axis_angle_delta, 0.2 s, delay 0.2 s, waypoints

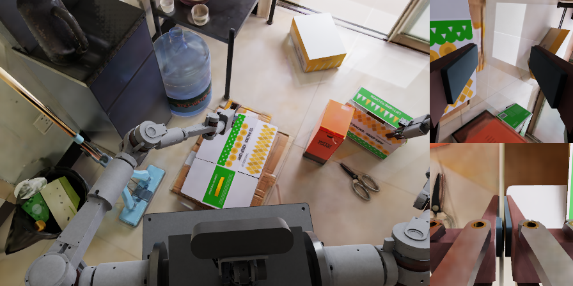R 544 -743 197, 24 24 -94, 72 -70 0, 2. L 704 -92 207, 65 -43 -63, 58 -25 77, 49. Camera -31 40 1503, 41 -2 -91, -7 -100 -1

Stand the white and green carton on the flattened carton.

right position: 3.6 2.6 1.8; rotation: -0.31 -0.38 0.87 5.6; gripper: 0.0
left position: 0.1 0.4 -0.1; rotation: -0.52 0.76 0.38 0.6; gripper: 5.0
